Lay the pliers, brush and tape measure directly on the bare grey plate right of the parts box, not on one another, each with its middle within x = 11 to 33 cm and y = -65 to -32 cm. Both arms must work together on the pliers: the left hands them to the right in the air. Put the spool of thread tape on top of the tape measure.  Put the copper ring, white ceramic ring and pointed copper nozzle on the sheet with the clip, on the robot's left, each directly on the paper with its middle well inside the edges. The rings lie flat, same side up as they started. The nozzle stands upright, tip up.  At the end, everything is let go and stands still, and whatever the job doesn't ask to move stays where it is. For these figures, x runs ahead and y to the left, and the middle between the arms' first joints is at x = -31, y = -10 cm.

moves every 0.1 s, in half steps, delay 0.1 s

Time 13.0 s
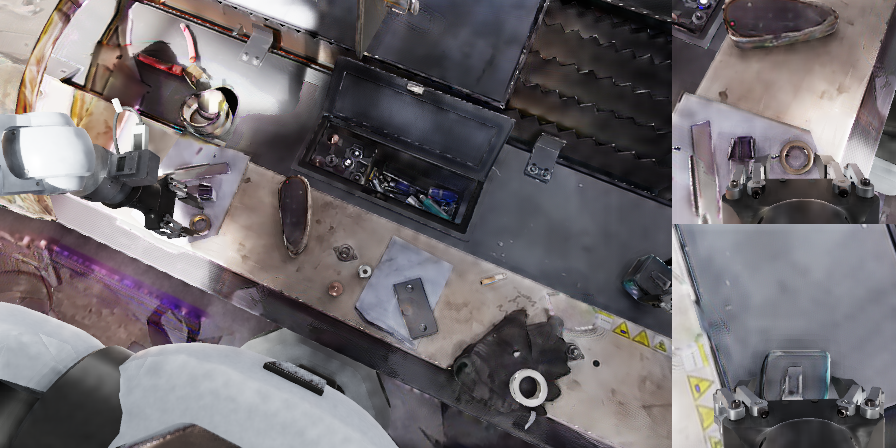C573 R642696282486599509565502576085e608576208 L438693312536593502497503400051e370550270

hold
hold
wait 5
R500478500 L500480504
R498456501 L499458507
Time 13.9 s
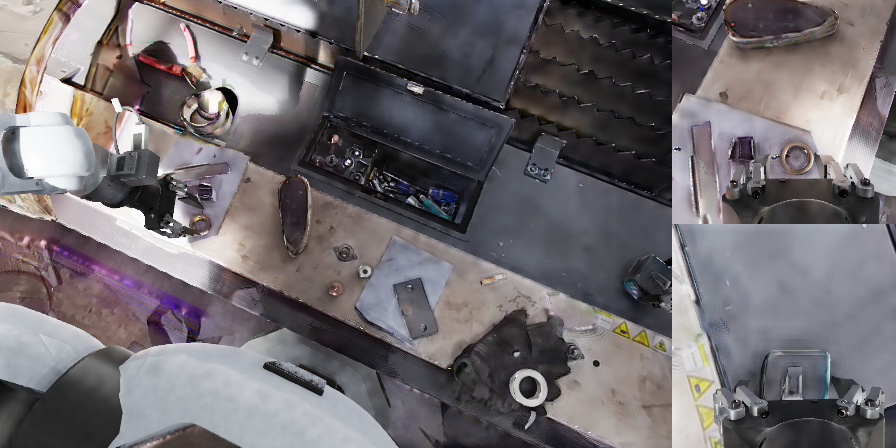C573 R641696282486599509565502576085e608576208 L438693312536593501497503400051e370549270

R489440505502494499500 L499452533504506505500
R476436504501486497500 L500458555504512509500
R456448508501482497500 L501470572506518515500
R440460513503478497500 L499482579507520517500
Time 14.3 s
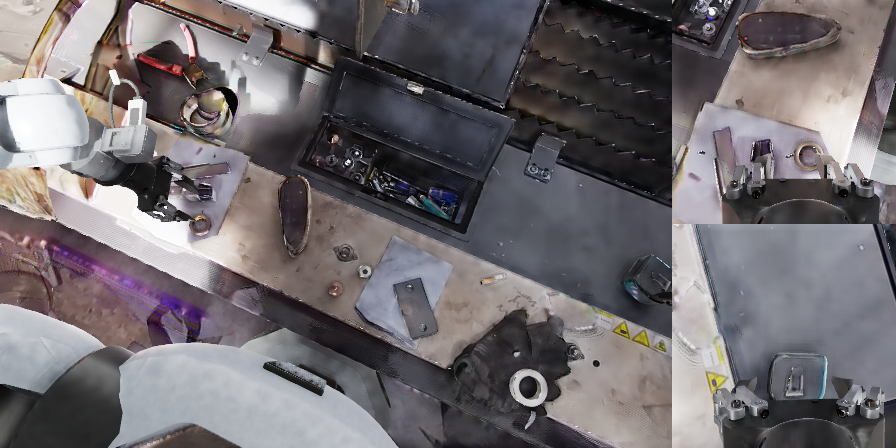C573 R639685283487599509560501580085e606571204 L437685319532595500491503400051e373546269

R431478512503476497500 L499490577508522518500
R427486512503476497500 L495496579511524519500
R424496511503476497500 L493498575513526520500e536500548
R425498513503474497500 L491498574515526520500e536498543
